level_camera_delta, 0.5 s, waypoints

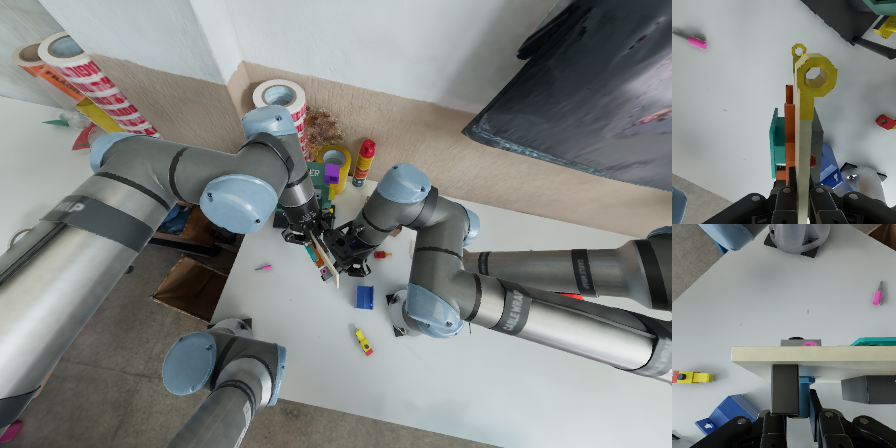R 52 552 99, -28 91 -30, -53 11 84, 21. L -18 511 156, 22 92 -31, 84 -2 54, 8. Camera 762, 7 92 38, 100 -7 0

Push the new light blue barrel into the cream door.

R499501500500500500512 L500500500500500500492
